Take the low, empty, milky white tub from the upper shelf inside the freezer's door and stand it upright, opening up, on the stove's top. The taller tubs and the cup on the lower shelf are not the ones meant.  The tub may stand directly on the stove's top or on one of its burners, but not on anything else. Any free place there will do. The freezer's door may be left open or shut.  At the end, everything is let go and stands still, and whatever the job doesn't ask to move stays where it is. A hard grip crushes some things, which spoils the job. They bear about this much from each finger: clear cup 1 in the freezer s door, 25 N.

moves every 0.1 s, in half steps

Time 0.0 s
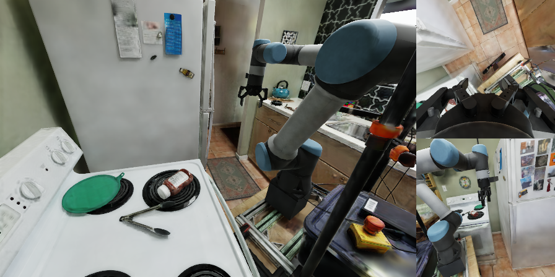C527 R558560464499600497599501487085

R491502508506498502460
R483502516510496503460
R472504523514494502460
R466506527518492503490
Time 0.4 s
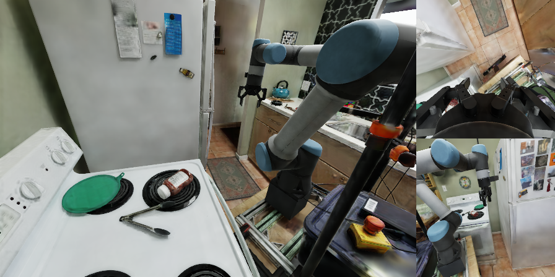C527 R557560466498600501599502488070

R462508528520490504460
R467510525518492503464
R465510525518492503478
R465510525518492503482
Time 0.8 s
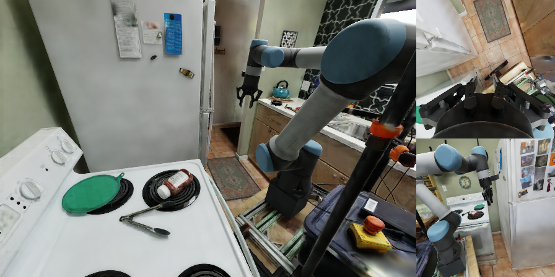C527 R552560470496600509600504492037

R465510527518490503486
R464510529520490504495
R461512530520490504500
R468510524515492505500
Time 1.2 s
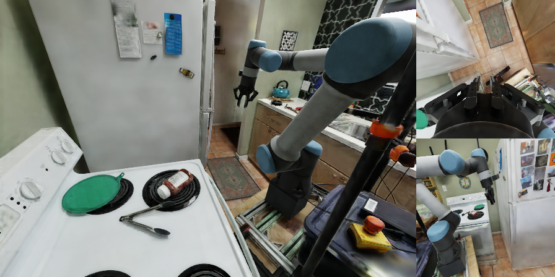C527 R548561474494598517600507496027

R468510524517492505500
R468510524518490503500
R465512527520490504500
R464512529522488505500
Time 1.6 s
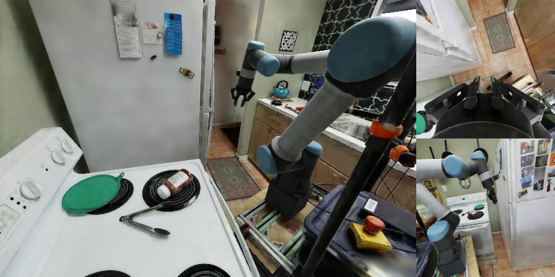C527 R544561477491597525600509500027

R465512527520490504500
R465512527522488505500
R465512527525488506500
R464510529527486506500
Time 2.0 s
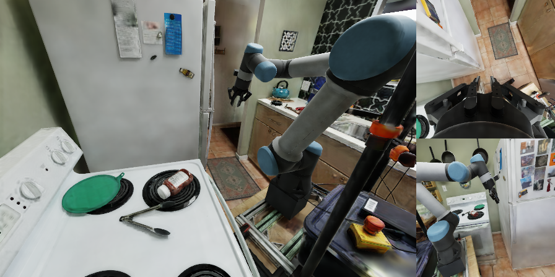C527 R540562481488593534599511506027

R467510525525488506500
R465510525530486505500
R465510527534484506500
R465510525534484506500
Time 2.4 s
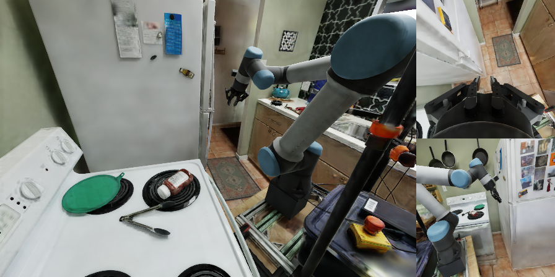C527 R536562485483588545598513513027

R465510527537482507500
R465510527541480509500
R470510522536482507500
R468510522539482508500
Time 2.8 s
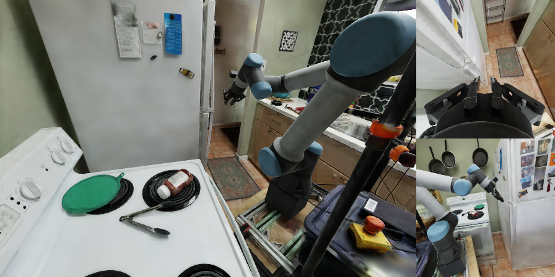C527 R531562488476579557597513522027

R468508522541480509500
R472508516534484506500
R471508518536482507500
R471508518536482507500
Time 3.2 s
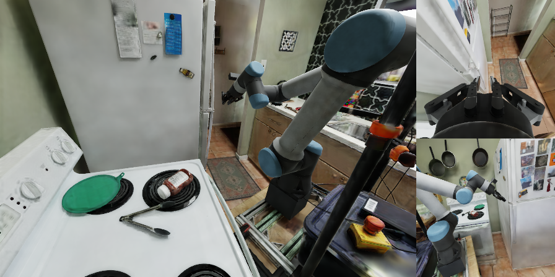C527 R528563491470568567594512531027

R474508517533484508500
R474508517533484508500
R474508515531484507500
R476508516531486507500
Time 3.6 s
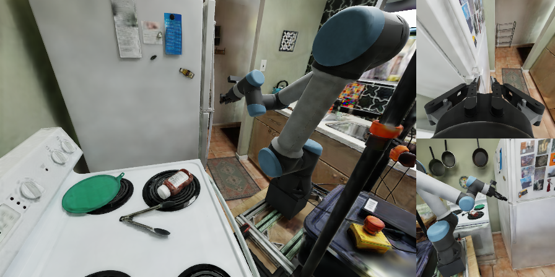C527 R524563494462556574592510539027

R479508514528486504500
R481508513526488504500
R484508512524488505500
R486508510522490505500
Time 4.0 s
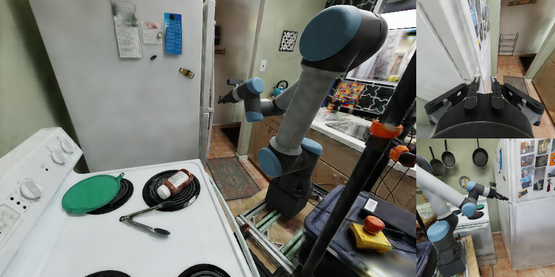C527 R522563496457547577589507545027

R487508509520490504500
R489508509518492503500
R489508507516492503500
R492508506512494502500
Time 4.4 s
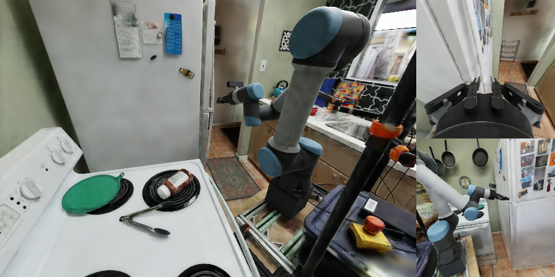C527 R520563497453539579587505549027

R492508506510494501500
R494506505510496501500
R494506505508496502500
R494506505508496502500
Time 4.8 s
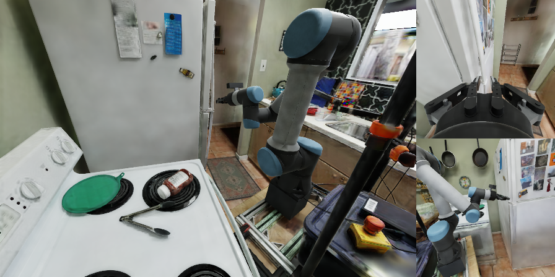C527 R519563498452535580586503551027

R494506505508496502500
R495508503508496502500
R495508503508496500500
R495508503508496500500
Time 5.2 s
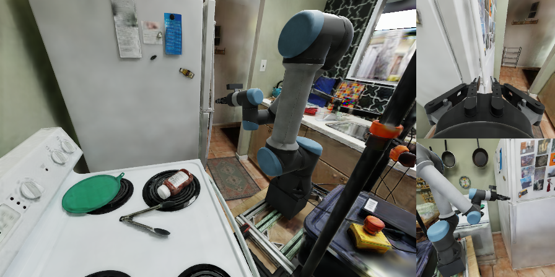C527 R518563499450531581585502552027

R495506503508496500500
R497506503508496500500
R496506505508496502500
R496506505508496502500
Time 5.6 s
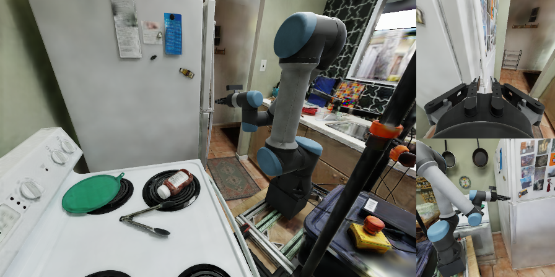C527 R517563499448528581584501554027

R497506503506496502500
R498506501
R498506501
R500506500
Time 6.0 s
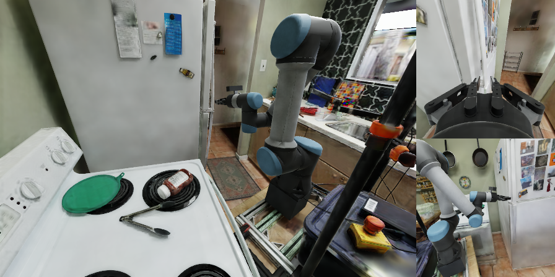C527 R517563500447526581584500555027

R500506500
R500504500
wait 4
R494506506
R485508514
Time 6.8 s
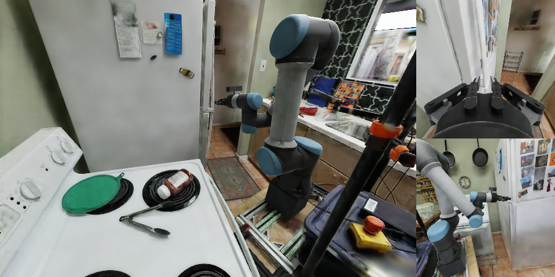C527 R517564500447526581584500555027

R476512522
R470512529
R473510525
R472506529
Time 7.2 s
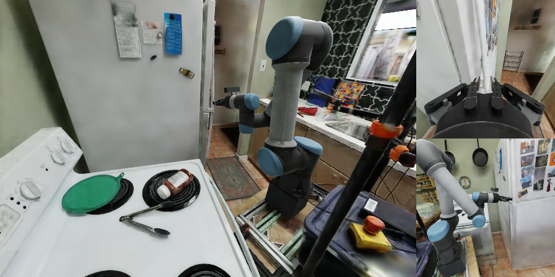C527 R514566503447526581584500555027

R474502532
R476498530
R479496529
R482496526
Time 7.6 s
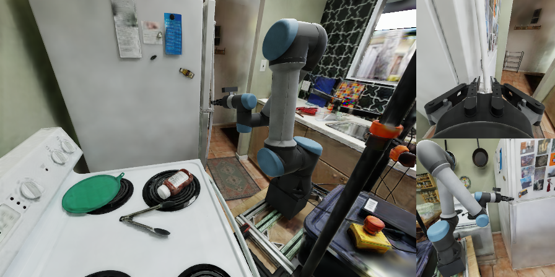C527 R512566506447526581584500555027

R485496521500500500490
R490496514500500500490
R493498508500500500490
R496498505
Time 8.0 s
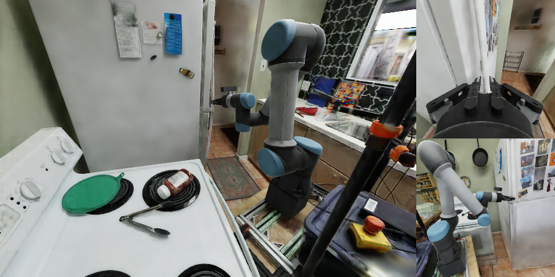C527 R511566508447527581584500555020

R501498504500500500494
R505496506
R510496507
R514496509
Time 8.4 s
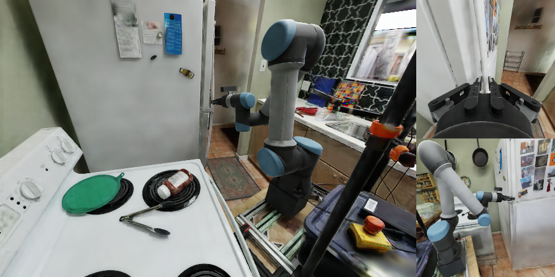C527 R511566509447527580583500555017

R524496511502498501500
R531496514
R538496518502496501500
R546496520
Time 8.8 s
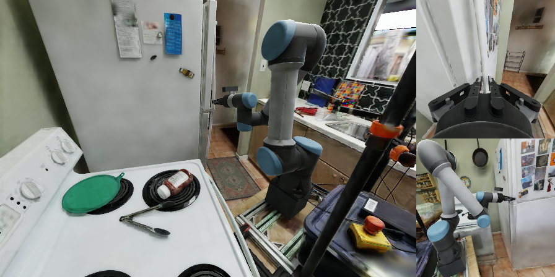C527 R513566510445526579582500557016

R550496522500496500500
R552496522500496500500
R552496522500494500500
R550496522500494500500
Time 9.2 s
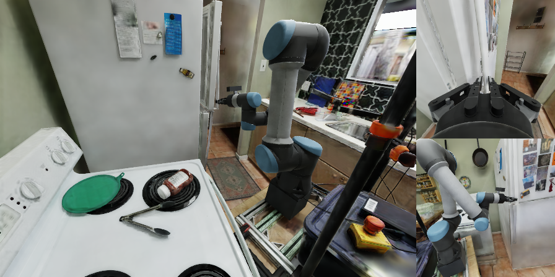C527 R519566513444527578581500558016

R545496518502494501500
R543498517502494501500
R543498517502494501500
R543496517500492500500
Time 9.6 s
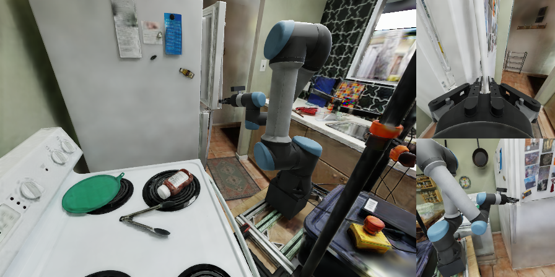C527 R524566515442526577580500560016

R544496520501492498500
R546496520501492498500
R546496520500494500500
R542498519502494501500
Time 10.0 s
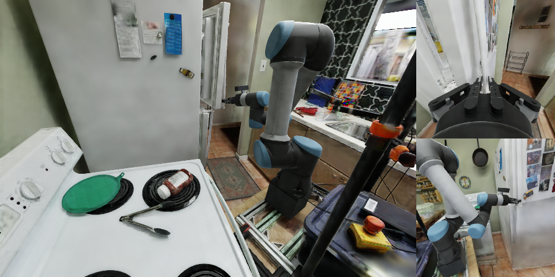C527 R529566518439527575578500563016

R542498519
R542498519502494501500
R544498522500494500500
R544500522500494500500
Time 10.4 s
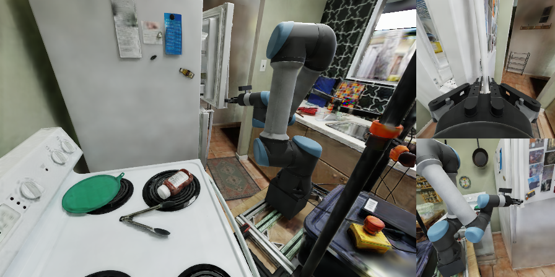C527 R534566520438526574576500565016

R545498524500494500500
R545498524500494500500
R541496523500494500500
R541496523500494500500
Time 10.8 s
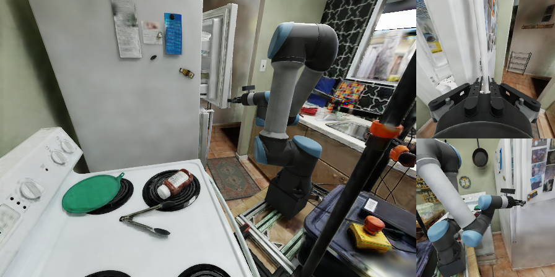C527 R539566523436527572574500567016

R540496525502494501500
R542496526502494501500
R542496527502492501500
R544496528500492500500
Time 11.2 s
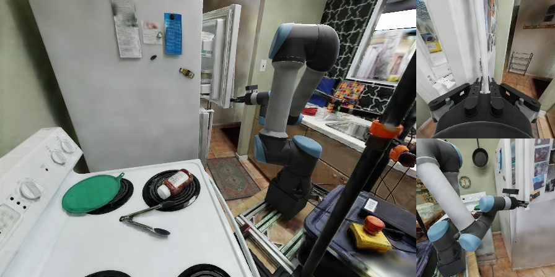C527 R543566526434526570573500569016

R544496528500492500500
R540498527500494500500
R540498527500494500500
R540498527
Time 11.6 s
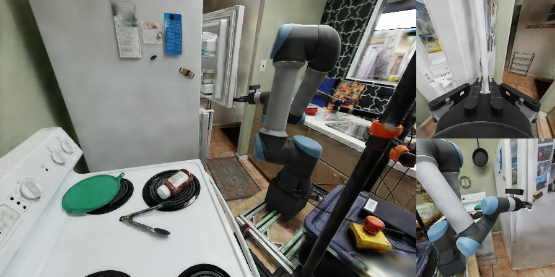C527 R548566529431527568570501571016

R539498529502494499500
R541498529502494499500
R541498529502494501500
R541498529500494500500
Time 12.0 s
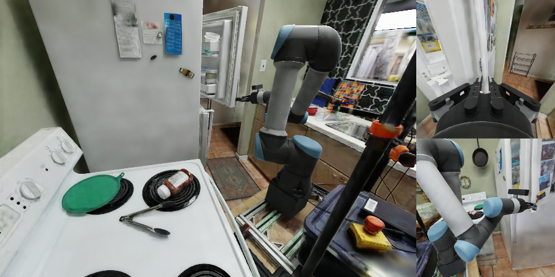C527 R552566533430526566569500573016

R539498529500494500500
R539498529500494500500
R539498531500494500500
R539498531500494500500
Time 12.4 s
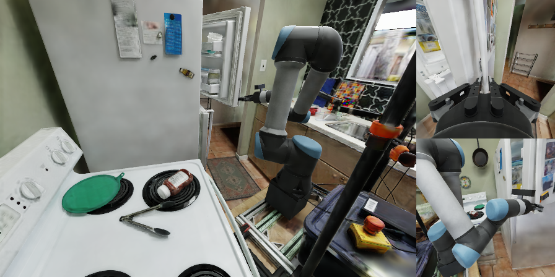C527 R557566536428527564567500575016

R539498531502494501500
R540498533502494501500
R540498533502494501500
R537498530500494500500
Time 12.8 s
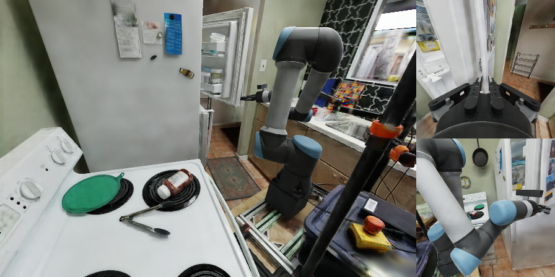C527 R561566540426526562565500576016

R537498530500494500500
R537498530500494500500
R530498524
R528498519
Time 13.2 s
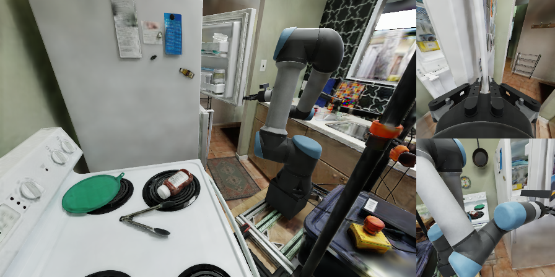C527 R565566544425526560563500578016

R527498515500496500500
R529498501500500500508
R533498489500506500508
R534496477502512501508
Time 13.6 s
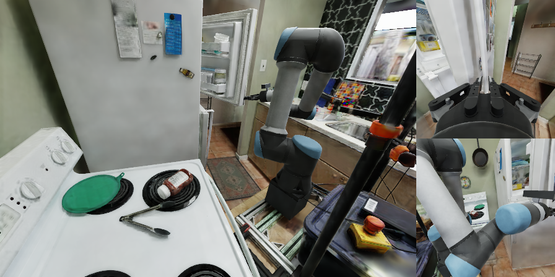C527 R568566544425527560563501578018

R536496471502518501508
R537496467502522501500
R538496466502524499500
R533498468501522498500
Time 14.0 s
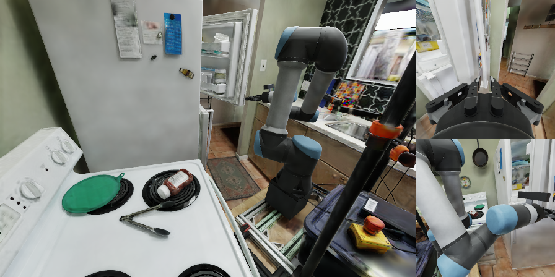C527 R572566541430526566569500573024

R517460453501528498500
R500424437500532500500
R486390423500538500500
R476368413500542500500
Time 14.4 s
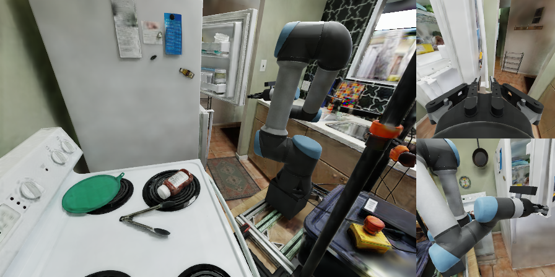C527 R573559535439527574577500563024

R465356410500542500510
R457352409500542500510
R445350414500540500510
R453386435500530500510
